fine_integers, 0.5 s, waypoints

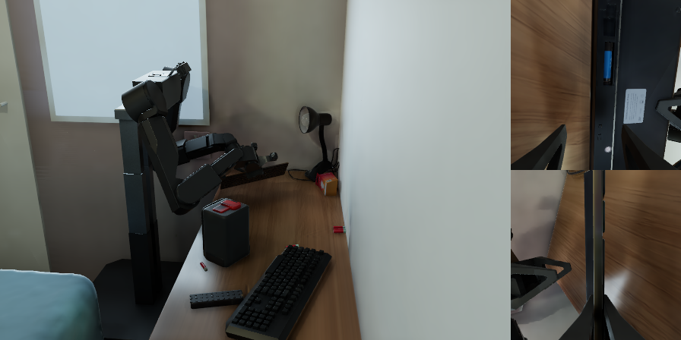R 369 17 113, 7 77 -63, 35 -61 -71, 7. L 325 135 81, 60 -61 -51, 13 -56 82, 48. Camera 562 -1829 799, -10 93 -34, 99 10 0
36875,1745,11317,-22425,-3668,-2659,702,32512,13457,8145,21143,5137,6377,4813

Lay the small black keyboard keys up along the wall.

40324,-2,17759,-23625,-9726,-6096,0,32274,13363,7654,21154,5307,6177,4989
